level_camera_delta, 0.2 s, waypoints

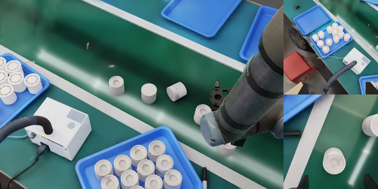R 280 945 522, 0 100 0, 14 0 99, 88. L -367 430 346, -18 88 44, 94 3 33, 87. Camera 1057, 0 82 57, 100 0 0

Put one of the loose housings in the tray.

R500502499500500500500
